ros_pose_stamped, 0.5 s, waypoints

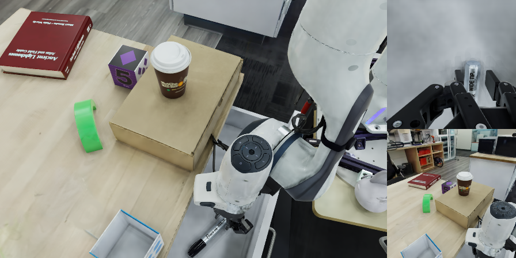R 356 386 -135, 4 5 -100, -82 58 0, 34. Camera 387 614 647, 11 -53 -84, -98 -21 0
pose: {position: {x: 0.3556, y: 0.3857, z: -0.1354}, orientation: {x: -0.460, y: 0.887, z: 0.013, w: 0.030}}
gripper: {position: 0.0344}

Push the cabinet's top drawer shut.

pose: {position: {x: 0.3261, y: 0.3878, z: -0.0218}, orientation: {x: -0.459, y: 0.886, z: -0.023, w: 0.062}}
gripper: {position: 0.0338}
